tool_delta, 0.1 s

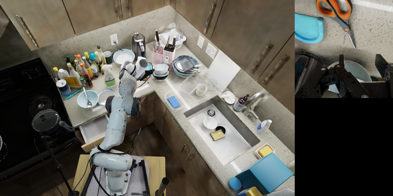R -94 1324 1185, -21 83 51, -79 16 -59, 56. Camera 1604, 1 83 55, 100 -1 0

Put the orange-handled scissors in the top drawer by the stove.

R506485533500501497499
